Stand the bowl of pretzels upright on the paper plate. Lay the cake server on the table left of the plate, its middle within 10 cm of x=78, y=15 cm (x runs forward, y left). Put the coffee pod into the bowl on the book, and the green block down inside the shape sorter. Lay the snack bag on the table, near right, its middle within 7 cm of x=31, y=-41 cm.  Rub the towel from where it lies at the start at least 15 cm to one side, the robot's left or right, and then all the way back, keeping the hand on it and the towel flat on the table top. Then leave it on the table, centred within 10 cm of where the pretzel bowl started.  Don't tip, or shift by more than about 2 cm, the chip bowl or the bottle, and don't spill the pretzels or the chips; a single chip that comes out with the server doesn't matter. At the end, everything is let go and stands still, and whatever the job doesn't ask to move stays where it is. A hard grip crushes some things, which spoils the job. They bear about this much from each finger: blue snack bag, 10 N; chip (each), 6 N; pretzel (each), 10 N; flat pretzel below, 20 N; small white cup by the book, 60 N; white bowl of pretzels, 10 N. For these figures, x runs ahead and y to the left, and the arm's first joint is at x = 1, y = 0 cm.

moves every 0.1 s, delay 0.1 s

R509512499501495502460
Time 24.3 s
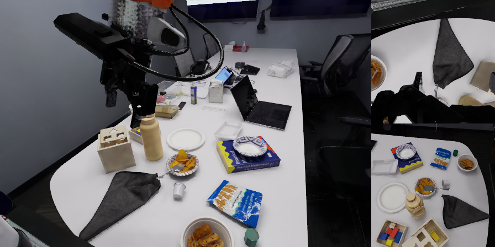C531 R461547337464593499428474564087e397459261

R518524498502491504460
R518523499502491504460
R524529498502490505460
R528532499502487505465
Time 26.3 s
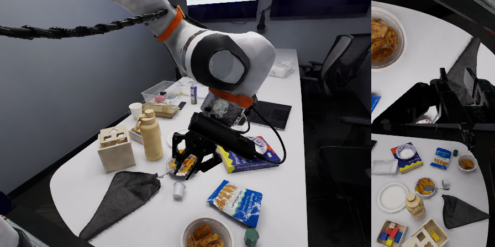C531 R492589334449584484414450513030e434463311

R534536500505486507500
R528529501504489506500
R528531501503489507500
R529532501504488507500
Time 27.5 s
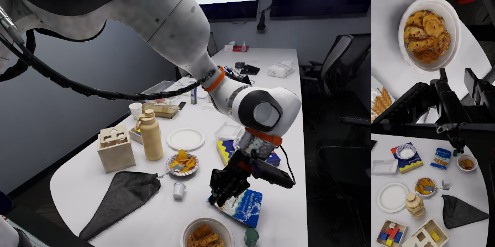C531 R514617332445579471424439477030e459491330

R526527499503488507500
R524524498503489507500
R520519497502491506500
R517515497502492505500
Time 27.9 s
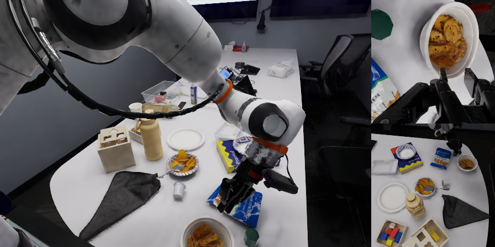C531 R520625332445577467430436468030e465500331

R514512498501493505500
R512509498501494504500
R510508499501495504500
R509507498501496504500
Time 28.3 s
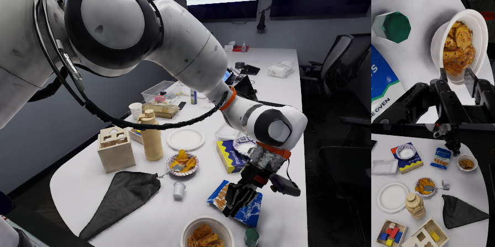C531 R524629331445576465433435464030e468507332

R509507498501496504500
R509507497502496504500
R507505497501497503500
R505503497501498503500
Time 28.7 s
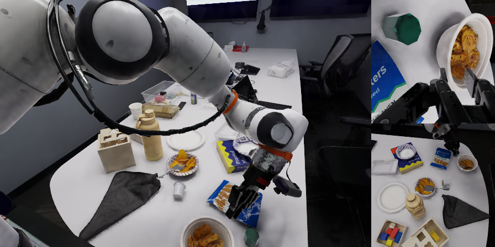C531 R526632331445575463436434461030e469510332

R503500498501498503500
R502499499501498503500
R501498498
R501498498
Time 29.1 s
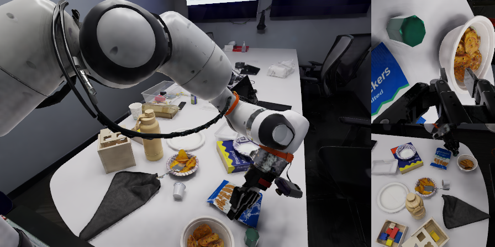C531 R527633331445575463437434460030e470512331

R501499498
hold
hold
hold
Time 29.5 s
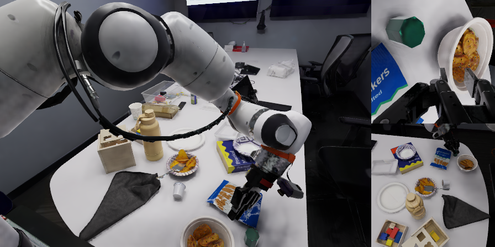C531 R527632331444574463438433459030e471513330

hold
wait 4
R493508496
R488514493
R486516492
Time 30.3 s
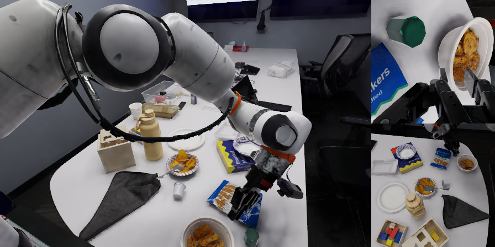C531 R527633331443574463439432459030e471513330

R486518491
R487517492
R488515493
R489512494
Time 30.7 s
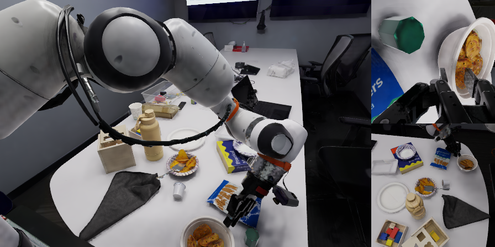C531 R524637328443573463439431460030e471514330

R490510495
R493507497
R493506497
R493507497
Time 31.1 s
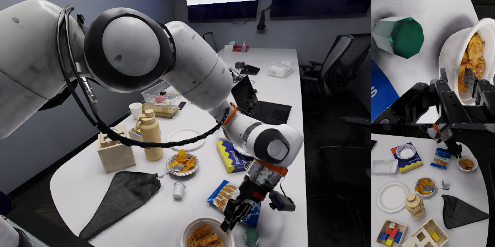C531 R521640327443573462439431460030e471514331

R492508496
R493507497
R494505498
R496503499
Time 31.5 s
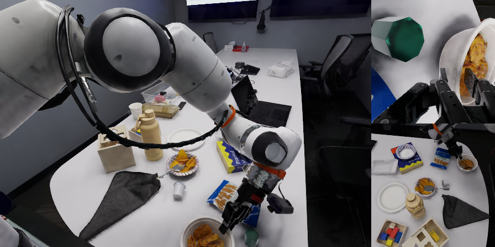C531 R520642326443573462439431460030e471514331

R497501499
R497501500
R497501500
R497500500
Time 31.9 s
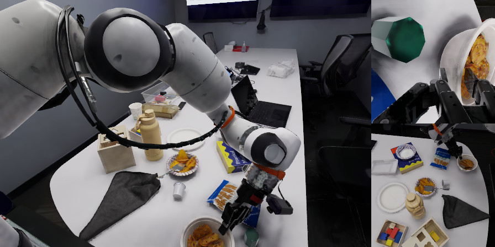C531 R520643326443573462439432460030e471514331

R497497500
R498496500
R499495500
R500497499
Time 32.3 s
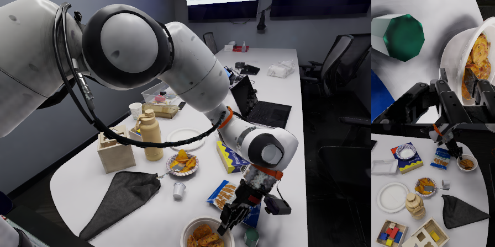C531 R519643326444574462439433459030e471513331

hold
hold
R501502500
R501502501
